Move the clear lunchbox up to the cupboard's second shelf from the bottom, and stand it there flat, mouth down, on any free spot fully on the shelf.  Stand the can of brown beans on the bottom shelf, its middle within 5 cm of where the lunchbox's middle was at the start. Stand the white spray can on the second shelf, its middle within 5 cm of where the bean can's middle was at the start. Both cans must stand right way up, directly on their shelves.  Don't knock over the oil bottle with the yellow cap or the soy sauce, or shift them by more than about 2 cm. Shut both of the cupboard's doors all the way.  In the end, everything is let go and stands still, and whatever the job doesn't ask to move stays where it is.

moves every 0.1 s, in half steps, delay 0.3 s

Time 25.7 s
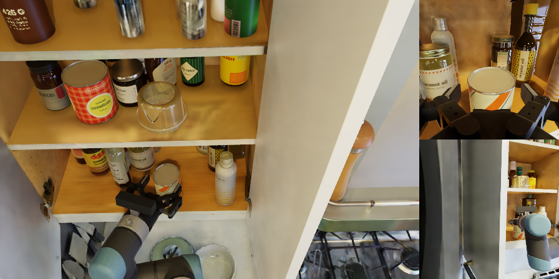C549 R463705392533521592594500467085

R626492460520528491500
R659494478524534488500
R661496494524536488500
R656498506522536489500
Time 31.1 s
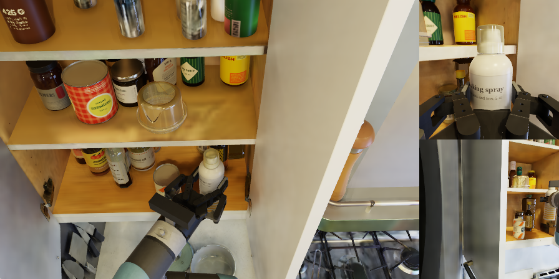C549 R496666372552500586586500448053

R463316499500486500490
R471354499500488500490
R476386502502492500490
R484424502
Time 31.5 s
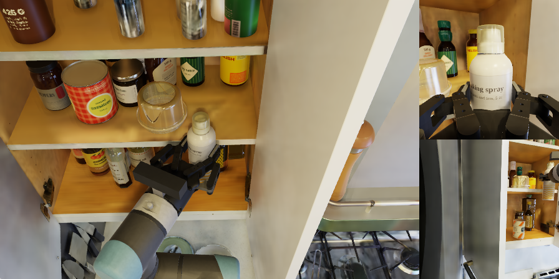C549 R492643372546500589589500454053

R488454501
R492474502
R494486501
R496494501
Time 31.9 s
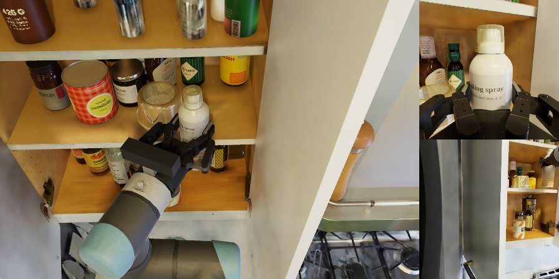C549 R489625372542500591591500458053

R496496501
hold
hold
hold
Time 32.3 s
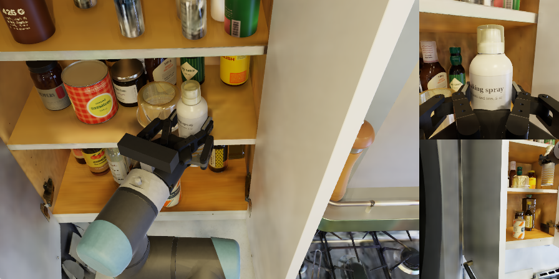C549 R488623372542500591591501458053

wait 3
R507500527
R512500557
R518502601
R524502636
R528502662
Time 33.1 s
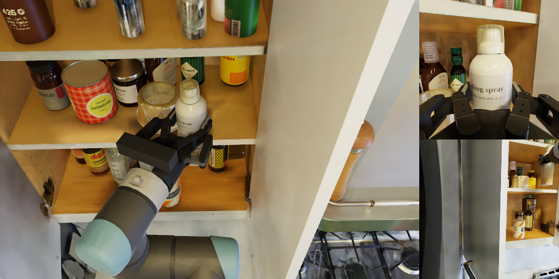C549 R488623373542500591591500458053

R532502677
R533502679
R534502675
R529506649
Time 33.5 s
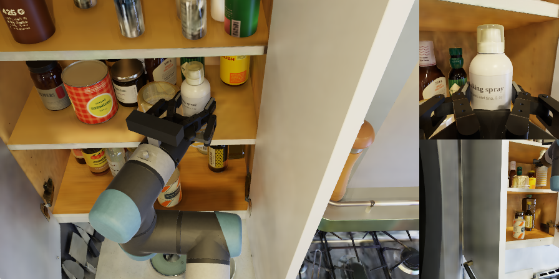C549 R490623388542500591591500458053

R524510626
R519518590
R515526562
R509522539
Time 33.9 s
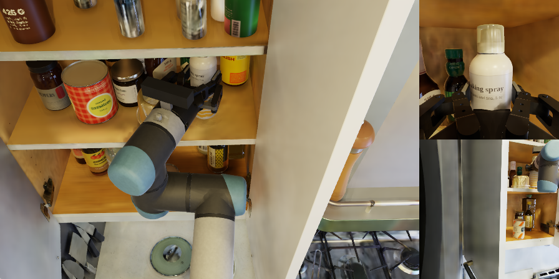C549 R494623408542500591591500458053

R507516521
R505510511
R505504505
R505504503
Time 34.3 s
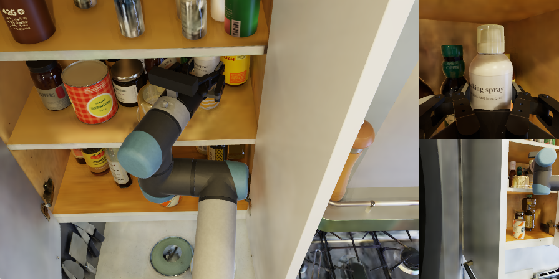C549 R495625417542500591591500458053

R505502503
R505502503
R502502501
hold
hold
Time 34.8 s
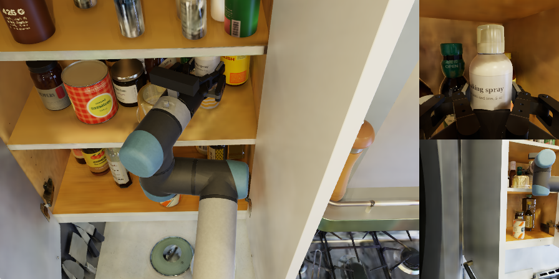C549 R495626418542499591591501458053

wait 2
R500502500498500500517
R498502500498500500517
R489502480500500500517
R480500458500500500517
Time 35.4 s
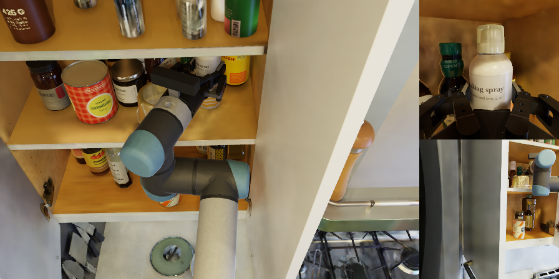C549 R496626418542500591591500458053

R465498422500498500512
R452496392
R439498366500492500500
R433500347502488500500
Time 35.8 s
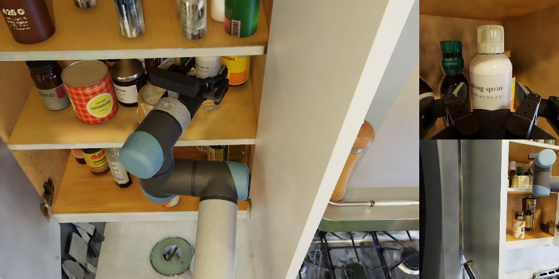C549 R495627416542500591591500458070

R428504338502482500500
R428508334502476500500
R433508347500476500500
R438508363500476500500
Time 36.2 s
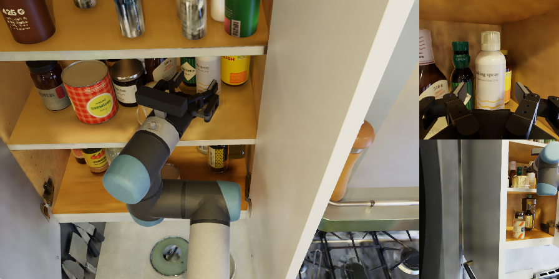C549 R489627402540500592592500460069

R451508388500480500500
R461506413500482500500
R473504441500488500500
R483502463500492500500
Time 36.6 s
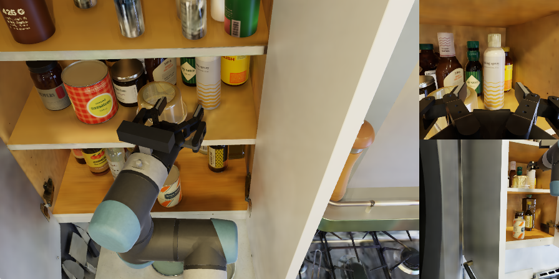C549 R481628384531500595595500469069

R491500478
R495500489
R498500492
R499498496
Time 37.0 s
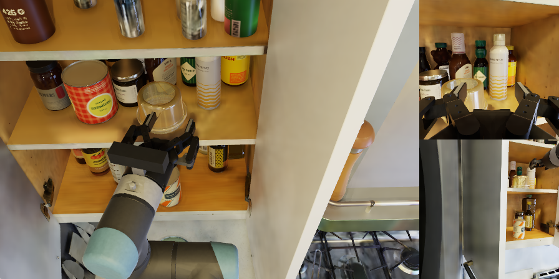C549 R477628376525500597597500475069

hold
hold
hold
hold
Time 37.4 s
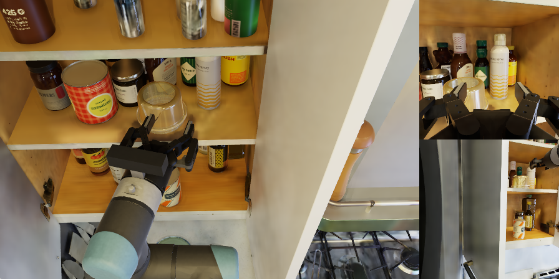C549 R477628375525500597597500475069

R485508481498496511460
R471516464497492523460
R439532426492484545460
R413546393489476564490
R390560366483474582460
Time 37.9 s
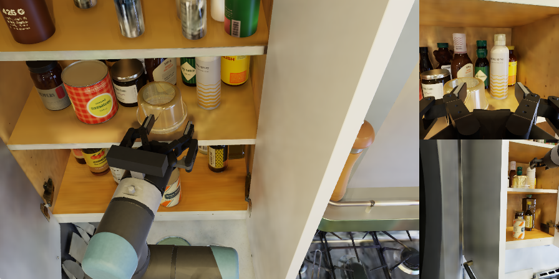C549 R476628374524501597597501476068

R375568345479472593463
R366574335472474597472
R362576327466476601472
R361576323462480598487
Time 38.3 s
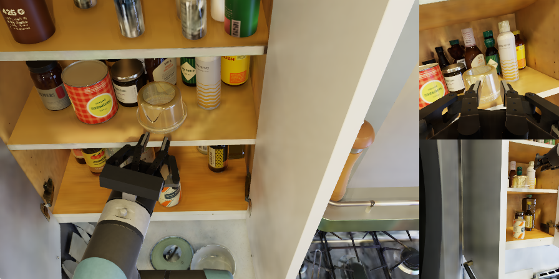C549 R467633363515509598596524483029

R361578321457482597500
R361578321452488592500
R363578321447492589500
R363576321444496585499
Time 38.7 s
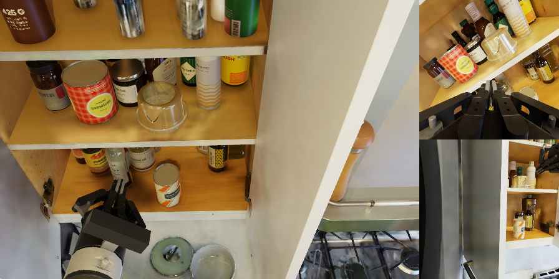C549 R451642343497524597580559487001

R364574319441500580499
R358566328443502571499
R351560340447504562499
R341548367458504547499
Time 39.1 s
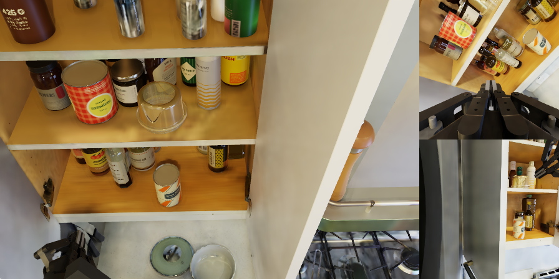C549 R434651322481540589553581475001

R332536392467504535499
R330522423478504522499
R328512451486502511499
R350506493493502506499
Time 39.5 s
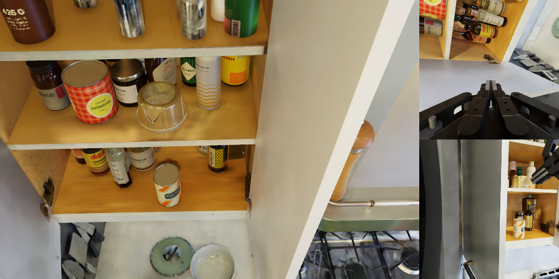C549 R416659303469552579530585456001

R371504529
R401502569
R426500596
R456500601
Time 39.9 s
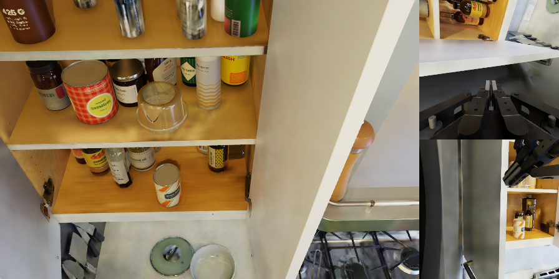C549 R397661297466556576523583449001

R479498600
R506498579
R527498559
R541498544
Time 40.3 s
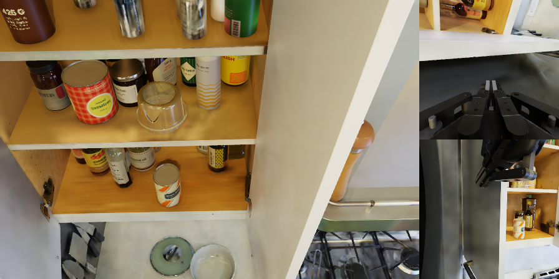C549 R387661306466556575523583449001

R553500535500502500499
R582500544498508499499
R610500556498512499499
R635500577495518497499
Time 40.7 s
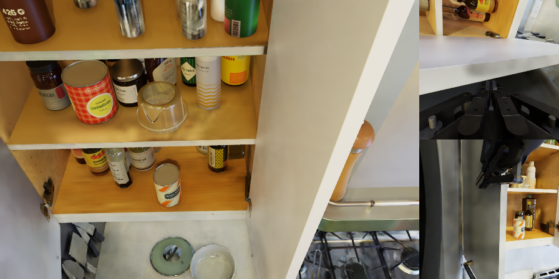C549 R390661314466556575523583449001

R652502593495520497499
R655502613493524498499
R654502628493524498499
R645502642493526498499
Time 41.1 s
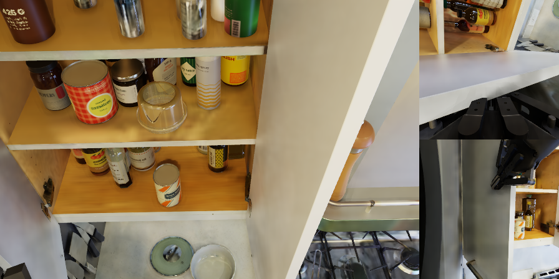C549 R399661319469557576521582447001

R637502652493526498499
R625502661491528498499
R614500666491528498499
R598500662491526498499
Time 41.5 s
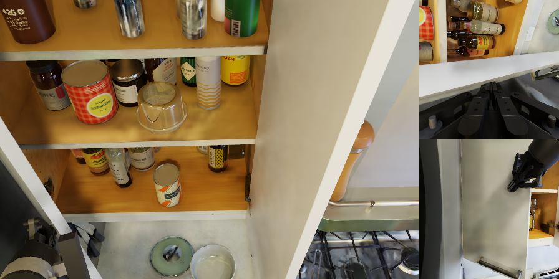C549 R420661335478560577516580443001

R584500655493524498499
R566500630494520499499
R549502612496516499499
R531502587496512499499
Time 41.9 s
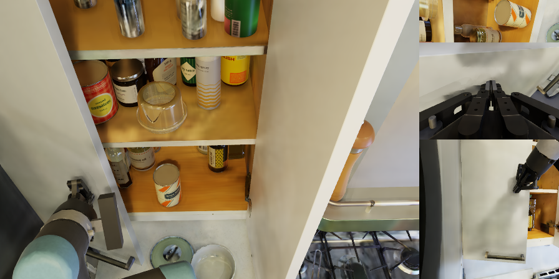C549 R434661354487562577510578438001

R519502572498508500499
R510500549
R506500534
R503500520
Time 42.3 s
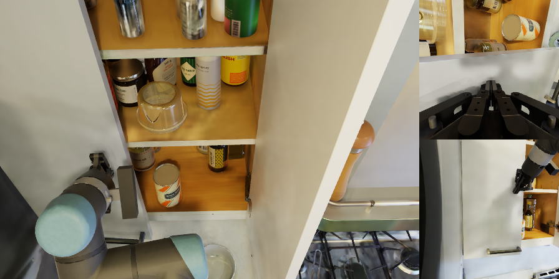C549 R440661368493564576506577436001

R501500512
R500500508
R499498506
R499498504
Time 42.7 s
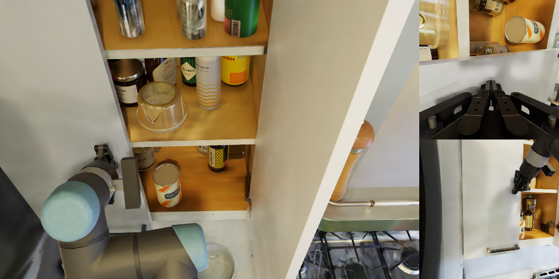C549 R441662372494564576504577436001

hold
hold
hold
hold
